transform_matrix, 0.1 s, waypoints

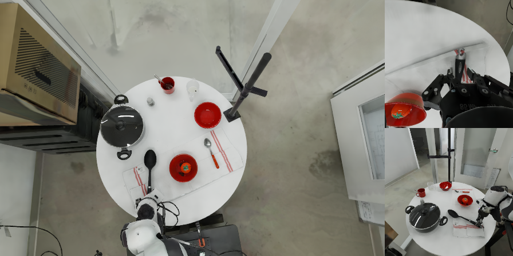R 398 132 44, 12 11 -99, 12 98 13, 48. Camera 470 -126 1424, 20 -3 -98, -16 -99 0
matrix: -0.986 0.120 0.117 0.398 0.133 0.985 0.114 0.132 -0.102 0.128 -0.987 0.044; gripper: 0.048

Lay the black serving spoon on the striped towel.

matrix: -0.987 0.128 0.099 0.403 0.139 0.983 0.120 0.116 -0.082 0.132 -0.988 0.121; gripper: 0.077
